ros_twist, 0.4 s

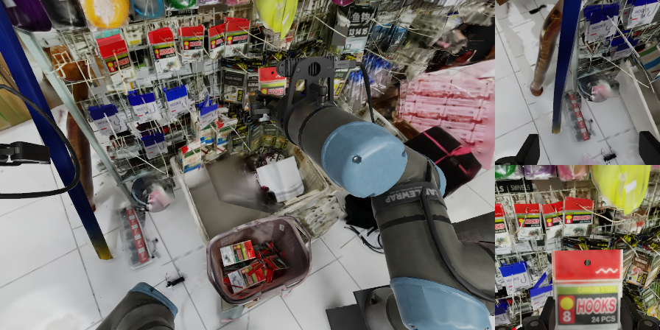R 442 -42 865, 88 5 -47, 5 -100 0, 59. L 375 442 795, 46 -3 -89, -1 -100 3, 88. Camera 53 112 1229, 52 -17 -84, -17 -98 9

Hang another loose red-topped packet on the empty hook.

right_twist: {linear: {x: 0.045, y: -0.079, z: 0.006}, angular: {x: 0.00, y: 0.00, z: 0.00}}
right_gripper: {position: 0.048}
left_twist: {linear: {x: 0.000, y: 0.000, z: 0.000}, angular: {x: 0.00, y: 0.00, z: 0.00}}
left_gripper: {position: 0.088}
